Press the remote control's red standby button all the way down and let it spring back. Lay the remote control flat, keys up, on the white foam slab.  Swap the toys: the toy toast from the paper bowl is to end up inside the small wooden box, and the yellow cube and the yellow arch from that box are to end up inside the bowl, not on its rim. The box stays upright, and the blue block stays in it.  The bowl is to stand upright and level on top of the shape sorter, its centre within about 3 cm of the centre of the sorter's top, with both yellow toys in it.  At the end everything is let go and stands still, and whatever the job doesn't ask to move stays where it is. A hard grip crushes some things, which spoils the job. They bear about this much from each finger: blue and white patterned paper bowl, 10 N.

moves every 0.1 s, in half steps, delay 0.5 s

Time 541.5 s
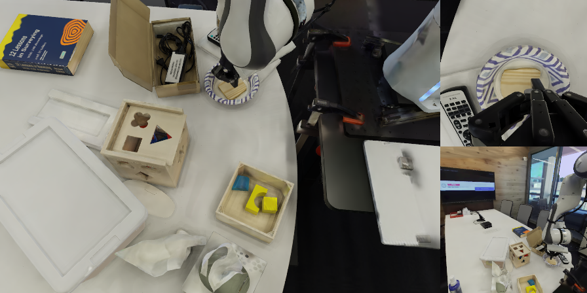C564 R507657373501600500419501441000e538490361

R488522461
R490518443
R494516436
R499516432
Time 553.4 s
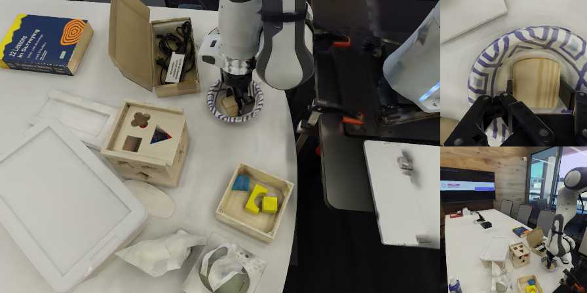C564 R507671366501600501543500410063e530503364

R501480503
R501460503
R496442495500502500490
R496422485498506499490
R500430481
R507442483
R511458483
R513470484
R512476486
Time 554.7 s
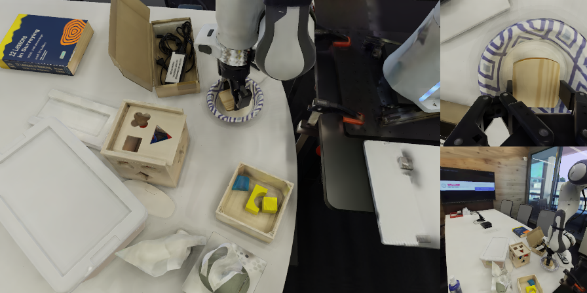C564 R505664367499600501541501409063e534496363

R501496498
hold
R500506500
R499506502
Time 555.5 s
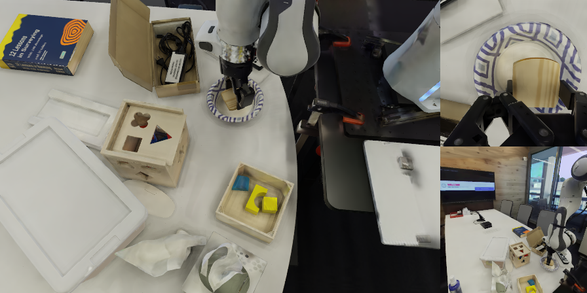C564 R507661365501600500541500409063e537493362

R497506501
R497506501
R497506501
R496504502
R494502501
R494502501
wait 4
R495478489500506500490
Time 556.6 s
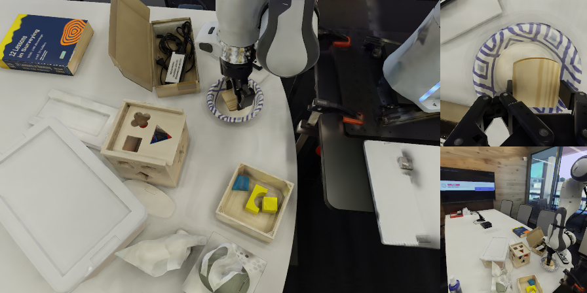C564 R506661365501600500541500409063e536493362

R488456475500514500490
R474430445500526500490
R463410418500536500490
R461422403501538498490
R463442396501536498490
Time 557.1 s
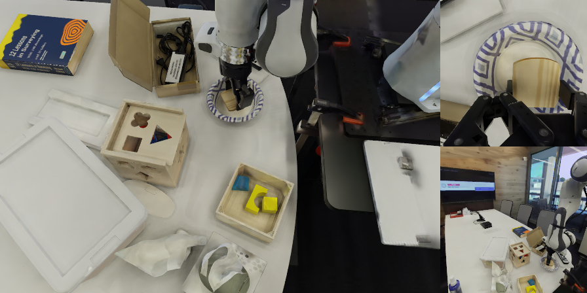C564 R506661365501600500540500409063e537492361

R468466407501532498490
R471504428502532497490
R473534444502534497490
R473554454502534497490
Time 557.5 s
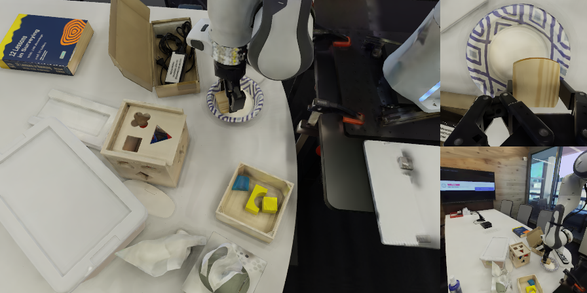C564 R500654356500600500527500404063e539489355

R478572468503530495490
R483576479502526497490
R484572487504522498490
R484560492503518499490
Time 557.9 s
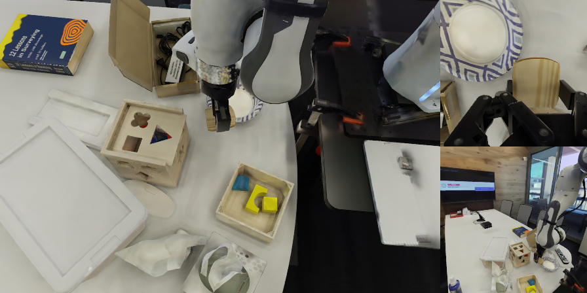C564 R495651340499600499511499401063e541487344

R484540495502512501490
R488532497503508502490
R489526498503506502490
R492524497
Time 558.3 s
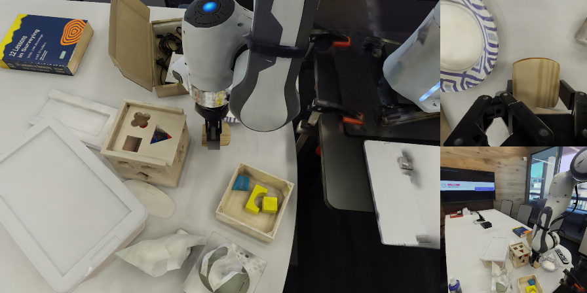C564 R493661335501600499498499400063e537494340

R494524498
R496524499
R494522501
R496522499
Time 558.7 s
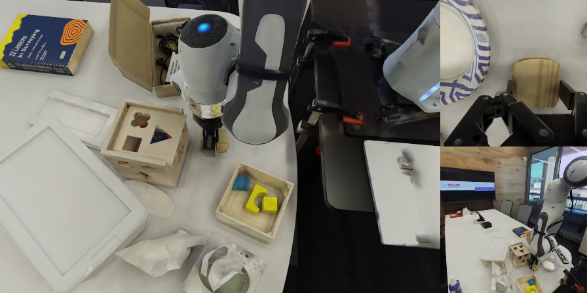C564 R492666335502600499494499400063e533500338

R496516499
R496510499
R496506499
R496502499501502503514
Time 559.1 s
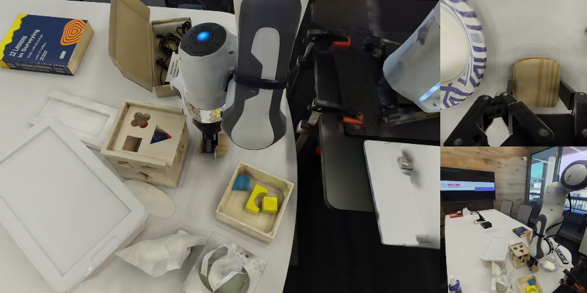C564 R492669335502600500494500400063e532503337

R497500498501502503512
R498500499499500502512
R500500500500500500505
hold
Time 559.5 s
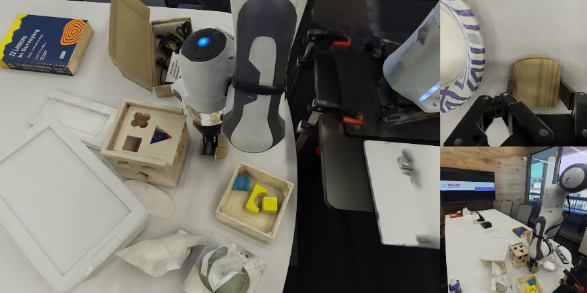C564 R492671335502600500493500400063e531504337

hold
hold
hold
hold
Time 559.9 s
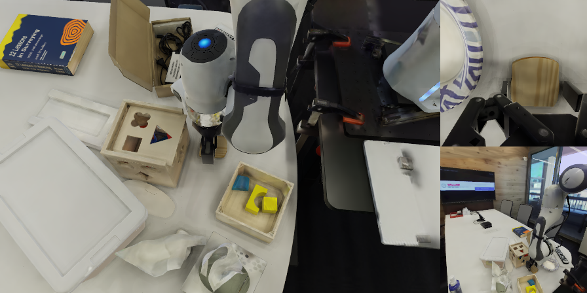C564 R491671334501600500493500400075e531504337

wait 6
R501474503
R502450504
R503420517488494499500
R509396530479490498500
R517384550466482497500
R517402550471484497500
R520398564465480498500
R525414567463476497460
R526424570459474497460
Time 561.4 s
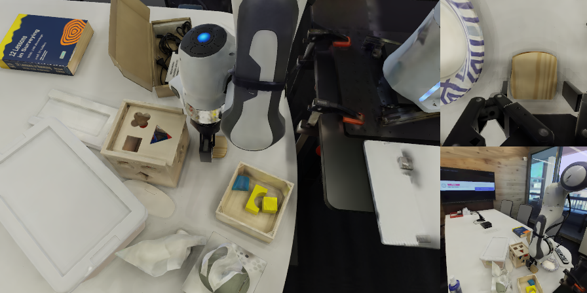C564 R490668334499600498493498400075e532502340

R523440563465478498460
R521454569463478497466
R520466568462476496477
R510474550468478498487
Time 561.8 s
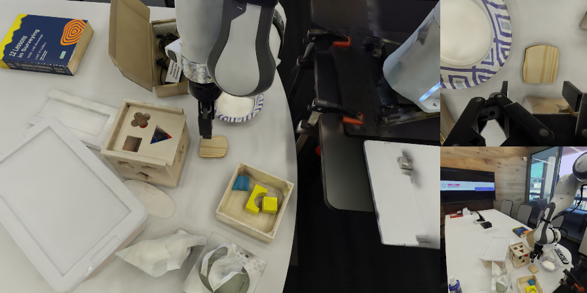C564 R490654343501598480499480402071e539492366

R503482557467480500500
R501492560462478499500
R498498554465480498500
R496508564462480499500
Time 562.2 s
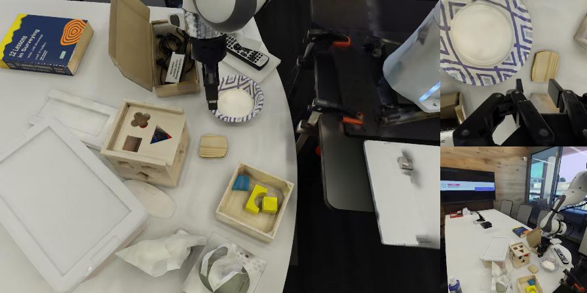C564 R494649354505593465506465407035e547489385

R497516570458480499500
R495518562465482498500
R494530563463482497500
R496536557466482497500
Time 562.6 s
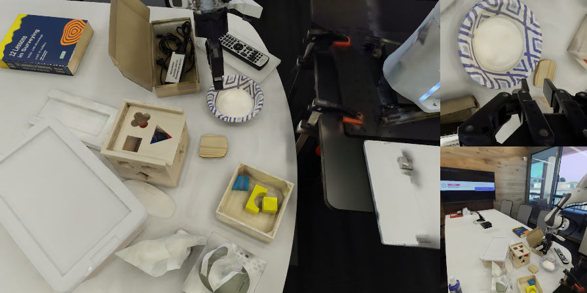C564 R496646365512587452512450414027e553491396

R494536553467482495500
R491532542475486498500
R490530534477488499500
R491526528481488500500
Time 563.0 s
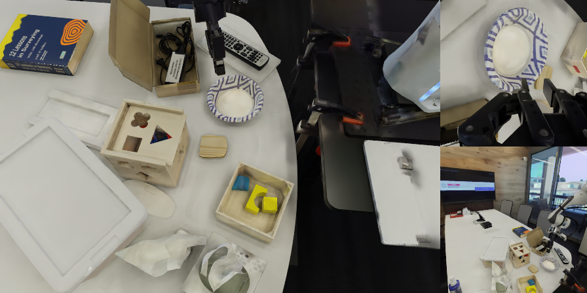C564 R498647376519576437517435426027e555501407

R493522524481488500500
R493518522484490502500
R494516520486490500500
R495514518487490501500
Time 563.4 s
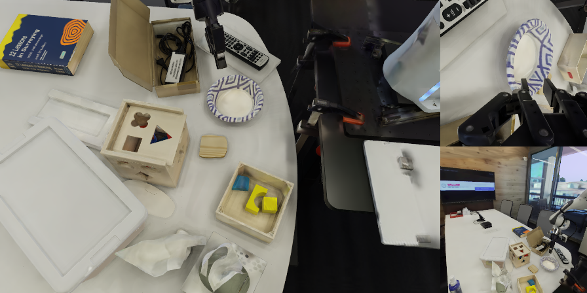C564 R498652383525567430518426435027e553511412

R496512517487492501500
R496514517489492502500
R497510512492492502500
R496506509493492503500
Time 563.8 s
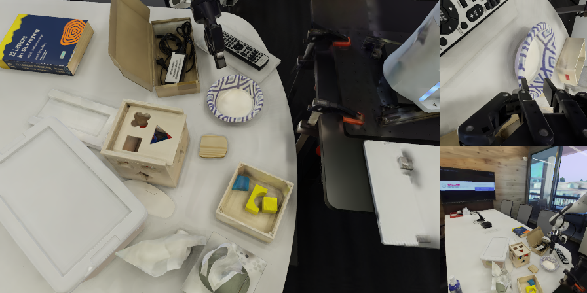C564 R498655386528561426519421442027e552520415

R497502505493492503500
R498500503496494502500
R498498503496494502500
R499498502496494502500
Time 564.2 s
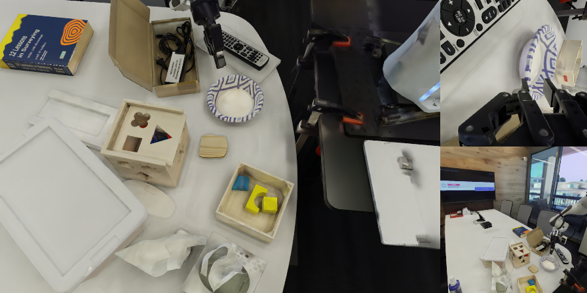C564 R498657388530558424518419445027e551524416

R499498502498494503500
hold
hold
hold
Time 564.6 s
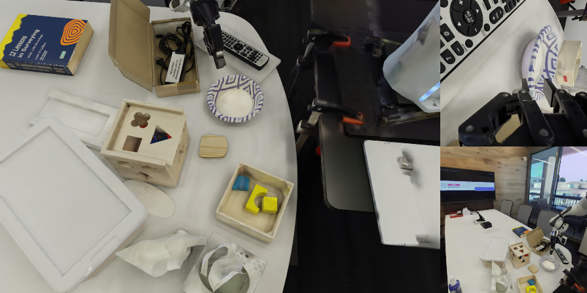C564 R498658389531557424519418446027e551527416

hold
hold
hold
hold
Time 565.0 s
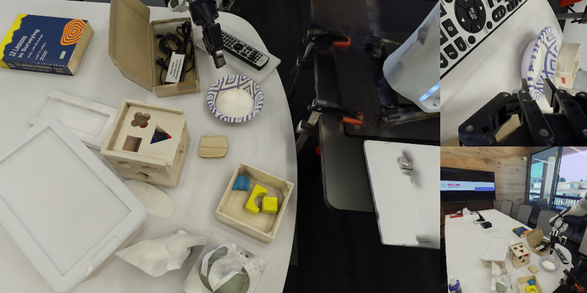C564 R498658389532557424521418447027e550527416

hold
R505510484
R511520469500500500500
R516530458
R518534452500498500500
R513530463
R510526471
R508524477
R507520483505502503500
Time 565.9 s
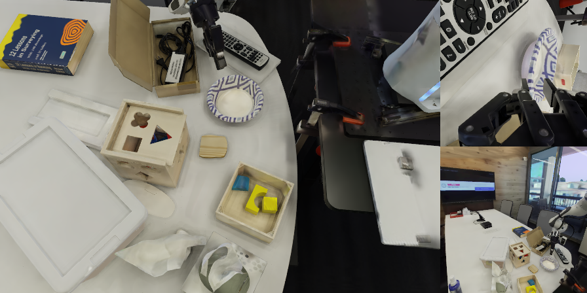C564 R499659387533556424521417449027e550528415

R505518484505502503500
R505518484
R507518483
R505518484
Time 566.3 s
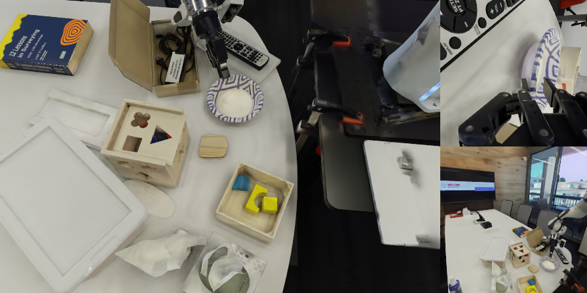C564 R501663382534554423521416450027e549530415

R504518486503502502494
R503520488503502502494
R502518489
R500514493
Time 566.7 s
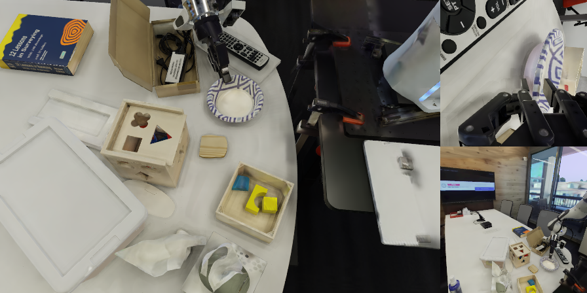C564 R502665380534555424521416450027e549531415

R499510494
R496508495
R496506495
R496506495
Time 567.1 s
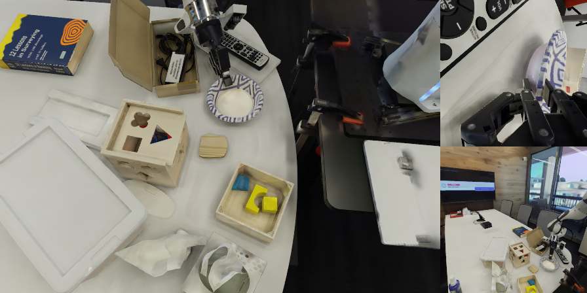C564 R503666379534555424521416450021e548531415

R499504494
R501500496
hold
hold
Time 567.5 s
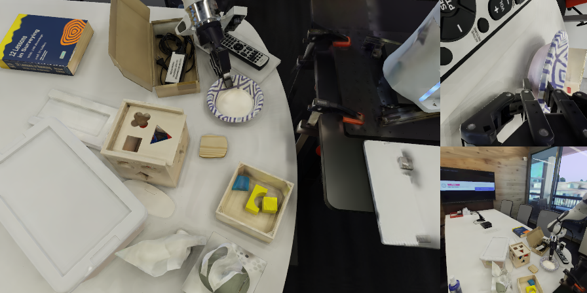C564 R503667379534555424521416449021e548532415

hold
hold
hold
hold
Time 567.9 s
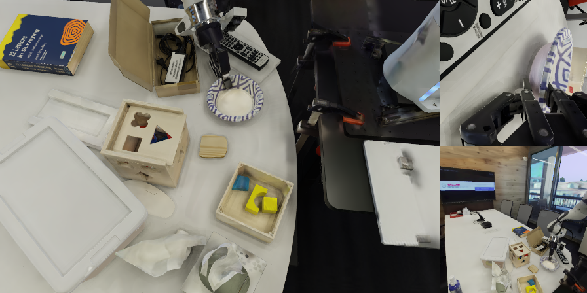C564 R503668378533556424521417449021e548531415

hold
R502500501500498500495
R502500501500498500495
hold
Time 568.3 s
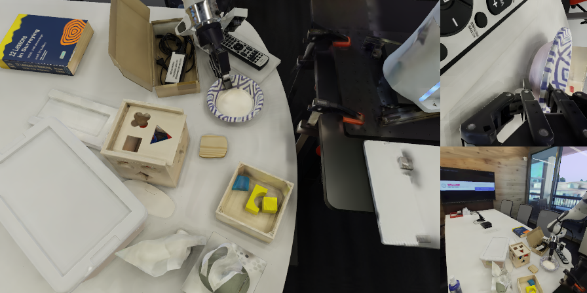C564 R502668378533556424522417448021e548531415

hold
R498498503
R498498503
R498498503
R498498503
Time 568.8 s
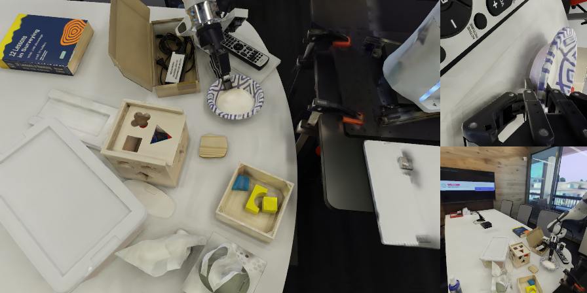C564 R503668378533556424522417448015e548531414

R498498503
R498498503
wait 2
R502488501
R503480499
R503470499
R504462498
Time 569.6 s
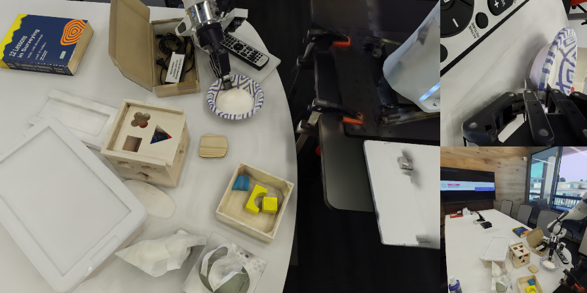C564 R503668378533557424522418448015e548531414

R505440489
R505418482
R503386471
R503360466
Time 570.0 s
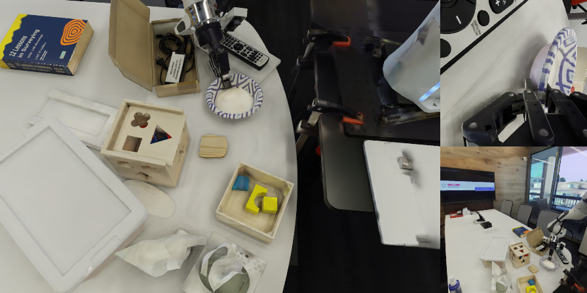C564 R502667378533557425522418448015e548530414

R506350466
R509350468501506496500
R514392476501508496500
R518432483499508494500
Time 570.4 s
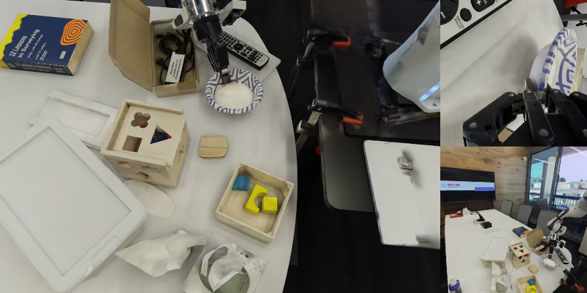C564 R501660378534557425524418448015e549523413

R519466486499508494500
R516484487496508495500
R512490486496508495500
R507490490496508495500
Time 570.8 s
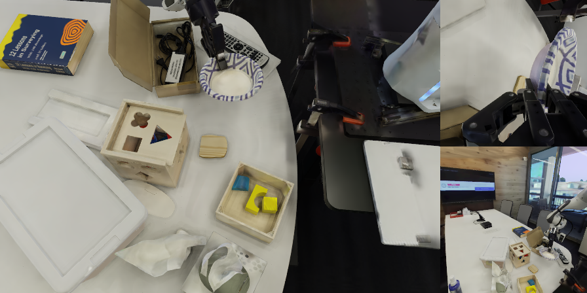C564 R499643375534558426526418448015e551511410

R503490492497508498500
R499492494498506499500
R497496498
hold
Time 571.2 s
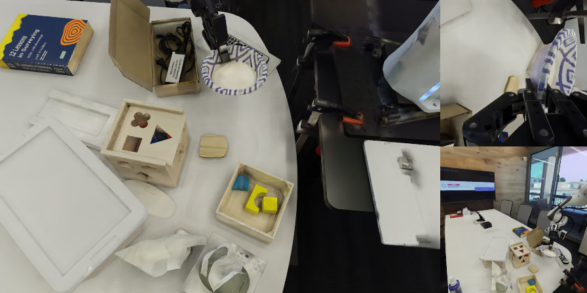C564 R501638374535558426525418448015e553505409

hold
hold
hold
hold
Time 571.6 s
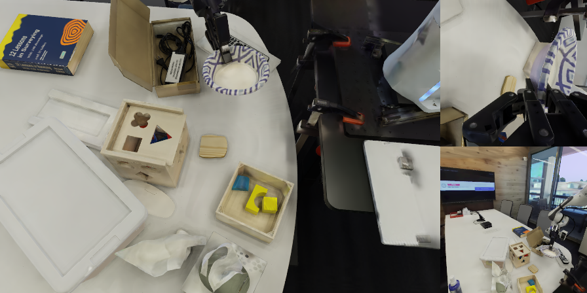C564 R502636373533556424522417449015e554505410

hold
R482492488502506501500
R467482474504512501500
R449472457504518501500
